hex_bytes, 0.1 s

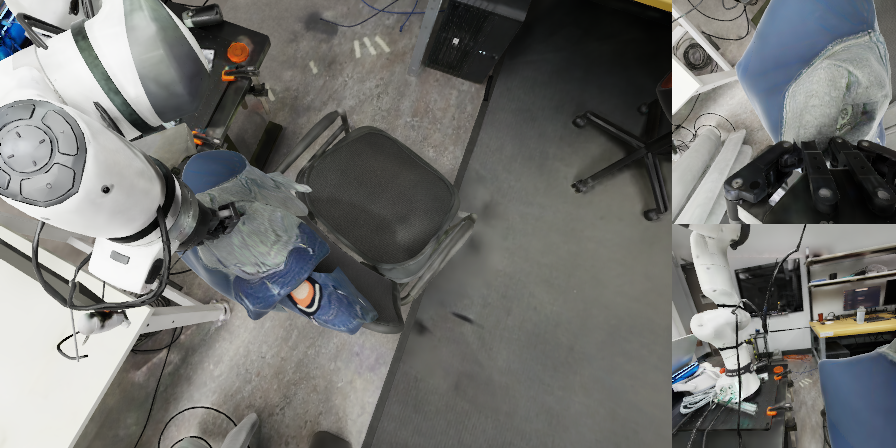R -202 557 94, 0 100 1, 92 0 39, 14. Camera 930, -1 98 20, 100 1 0

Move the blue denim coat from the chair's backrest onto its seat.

800800800800800800FED
